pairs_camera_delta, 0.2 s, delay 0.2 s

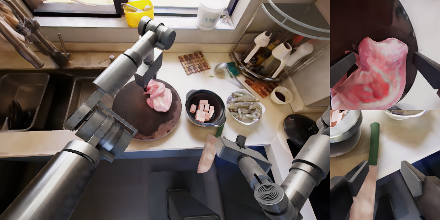R 273 131 582, 18 -17 97, 93 36 -11, 44. L -73 -134 698, -5 39 92, 50 -79 36, 80. Camera 654, 5 -40 -92

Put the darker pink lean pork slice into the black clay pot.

R: position x=+0 y=+0 z=+0 grip=-1 | L: position x=+2 y=+4 z=+8 rotation rx=-0.2 ry=+0.3 rz=+0.3 grip=+1
